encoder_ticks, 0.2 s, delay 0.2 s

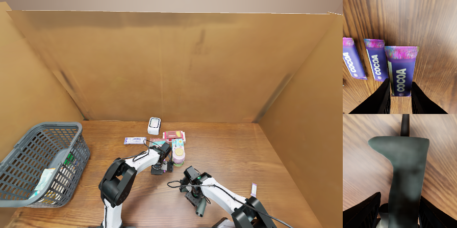R joints 31 80 36 -48 -2 -17, 167 -146 35, 0 4 -100, 72 -69 -2, 49. L joints -32 113 75 -50 -10 56, 316 74 44, 12 13 -98, -99 -3 -13, 25. Camera -45 -14 913, 71 0 -71, 1 -100 1
2396,2955,2463,1507,2024,1853,49,1680,3336,2906,1474,1937,2685,25

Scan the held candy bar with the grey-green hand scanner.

2396,2951,2440,1516,2039,1844,42,1670,3366,2879,1507,1913,2685,19
